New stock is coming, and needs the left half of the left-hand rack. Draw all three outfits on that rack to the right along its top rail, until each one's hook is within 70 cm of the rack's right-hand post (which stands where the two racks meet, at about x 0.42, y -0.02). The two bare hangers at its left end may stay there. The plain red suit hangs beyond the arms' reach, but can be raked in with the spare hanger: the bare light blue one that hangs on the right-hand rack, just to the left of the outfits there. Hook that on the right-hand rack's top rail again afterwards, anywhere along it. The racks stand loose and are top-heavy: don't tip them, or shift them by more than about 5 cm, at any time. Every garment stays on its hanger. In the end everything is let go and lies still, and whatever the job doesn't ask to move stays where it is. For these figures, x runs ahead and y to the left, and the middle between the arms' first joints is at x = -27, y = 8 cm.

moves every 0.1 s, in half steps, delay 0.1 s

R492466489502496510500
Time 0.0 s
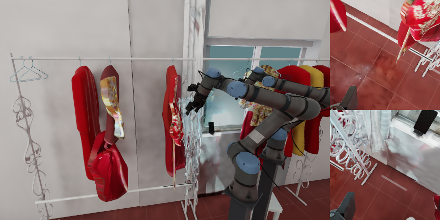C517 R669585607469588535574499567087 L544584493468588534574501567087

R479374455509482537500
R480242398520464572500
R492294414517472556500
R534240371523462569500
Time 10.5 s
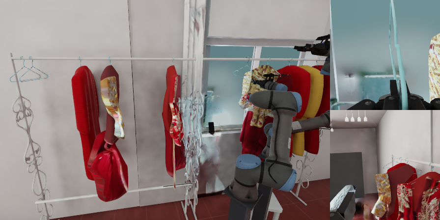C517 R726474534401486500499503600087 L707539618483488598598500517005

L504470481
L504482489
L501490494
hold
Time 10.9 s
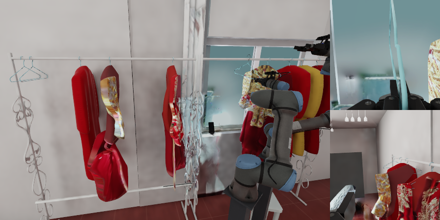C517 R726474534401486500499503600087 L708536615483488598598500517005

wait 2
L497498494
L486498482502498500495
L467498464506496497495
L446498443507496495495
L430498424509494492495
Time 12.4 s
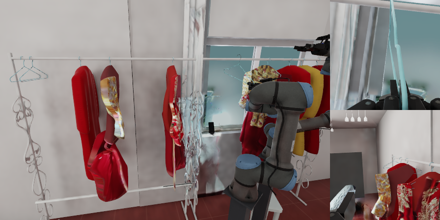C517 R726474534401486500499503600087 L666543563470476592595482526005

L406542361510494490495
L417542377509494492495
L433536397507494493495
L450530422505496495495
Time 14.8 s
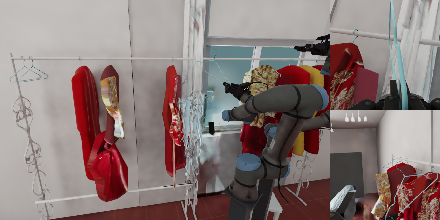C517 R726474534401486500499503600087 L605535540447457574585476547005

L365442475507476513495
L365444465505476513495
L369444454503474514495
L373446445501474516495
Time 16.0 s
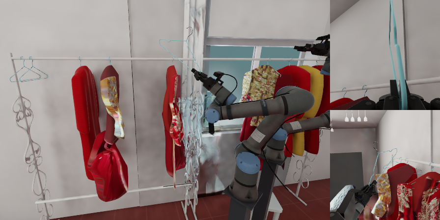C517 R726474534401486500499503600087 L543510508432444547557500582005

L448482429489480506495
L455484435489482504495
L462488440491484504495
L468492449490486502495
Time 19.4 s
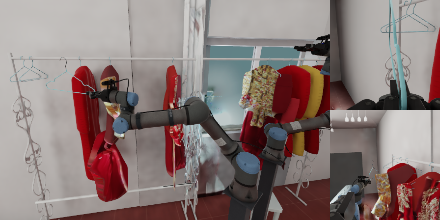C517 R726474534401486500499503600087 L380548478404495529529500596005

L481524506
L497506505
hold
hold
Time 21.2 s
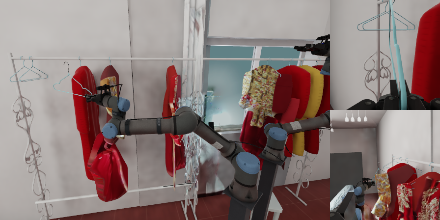C517 R726474534401486500499503600087 L372552492410491543543500590005

L488506531502510502495
L486506531502510502495
L486508533502510502495
L486508533500510502495
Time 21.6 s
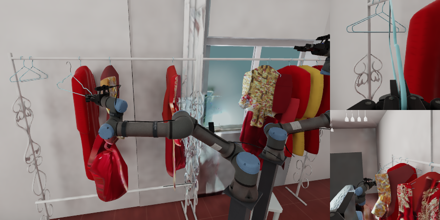C517 R726474534401486500499503600087 L370552497413489549549500587005

L488508531502510502495
L492506520500506502495
L507506513500506500495
L520504510500508500495
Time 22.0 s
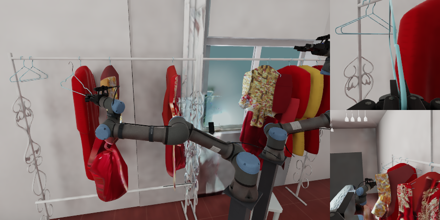C517 R726474534401486500499503600087 L369553501416488553553500585005

L531500514500510500495
L533494514500510502495
L533494514500510500495
L535494512500508500495
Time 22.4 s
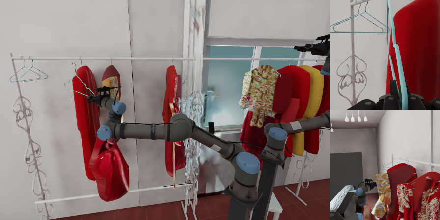C517 R726474534401486500499503600087 L374554503419488557558500582006

L536494509500508500494
L538494507500506502494
L538496505500508502494
L538496505500506500494
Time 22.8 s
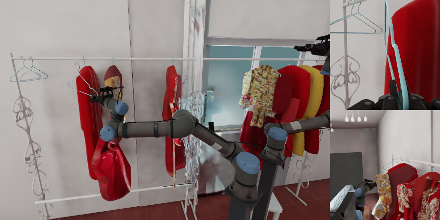C517 R726474534401486500499503600087 L380554504421488560560500580006

L538494505500506500494
L531496504
L534496506500506502494
L534496506
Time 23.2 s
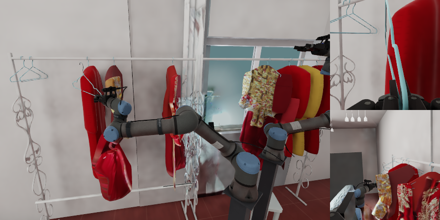C517 R726474534401486500499503600087 L385554504422488562562500578006

L538494507
L536496505500504500494
L536496507
L536496507
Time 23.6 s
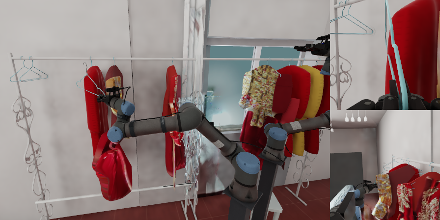C517 R726474534401486500499503600087 L391554504424488563564500577006

L536496507500504500494
L536496507
L528496507
L526496507
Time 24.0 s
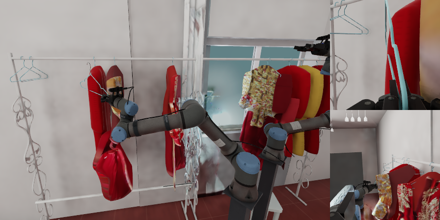C517 R726474534401486500499503600087 L397554505424488564565500576005

L524496508500504500495
L528496509
L526496509
L524496510
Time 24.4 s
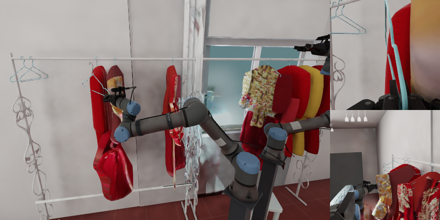C517 R726474534401486500499503600087 L401554505425488565566499576005

L522496508
L518496509
L518496509
L516496509
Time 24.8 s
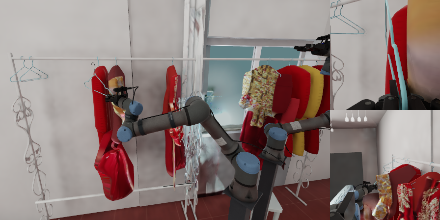C517 R726474534401486500499503600087 L403554505425488565566499576005

L518496509
L516496507
L516496507
L514496508
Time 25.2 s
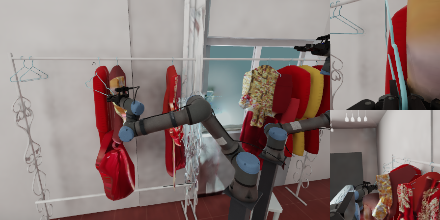C517 R726474534401486500499503600087 L405554506425488565566499575005

L514496508
L511496506500504502495
L511496506
L509496506
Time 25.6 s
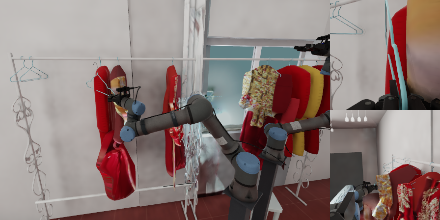C517 R726474534401486500499503600087 L407553506426488566566500575005

L509498506
L509498506
L509498506
L509498506
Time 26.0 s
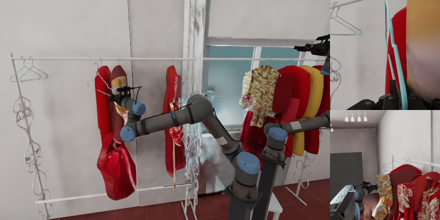C517 R726474534401486500499503600087 L408553506426488566566500575005

L509498506
L509498506
L509498506
L509498506
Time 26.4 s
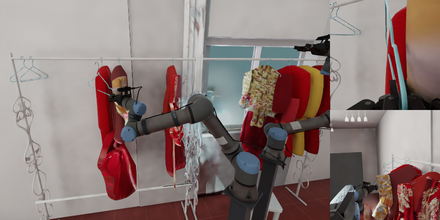C517 R726474534401486500499503600087 L409554506426488566566500575005

L509498506
L507498505
L505498505
L503498506
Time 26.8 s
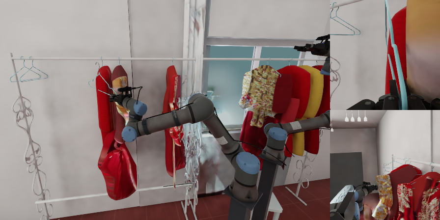C517 R726474534401486500499503600087 L410554506426488566566500575005

L503498506
L503498506
L503498506
L503498506
L503498506
L503498506
L503498506
L503498506
L503498506
L503498506
L516498507
L528498509
L537496511
L537496511
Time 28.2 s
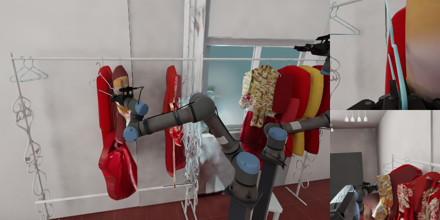C517 R726474534401486500499503600087 L413554507426488566566499575005

L537496511
L537496511
L537496511
L529496511
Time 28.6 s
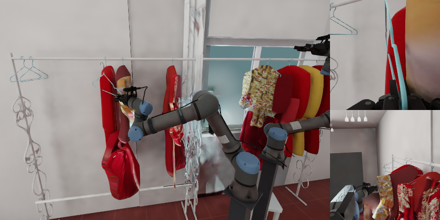C517 R726474534401486500499503600087 L419554508426488566566499575005

L531496510
L531496510
L537496511
L537496511500504500495
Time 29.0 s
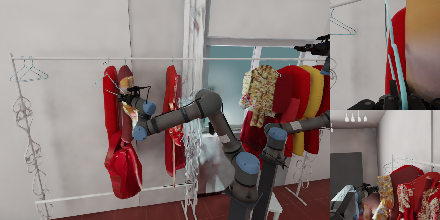C517 R726474534401486500499503600087 L424554509426488566566499575005

L537496511
L539496513
L537496511
L529496511
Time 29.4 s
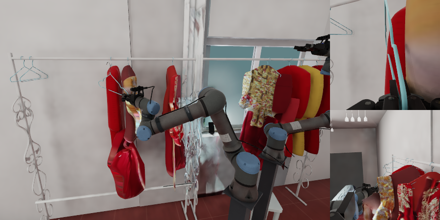C517 R726474534401486500499503600087 L430554510426488567567499574005

L528496509
L532496510
L539496511
L537496511
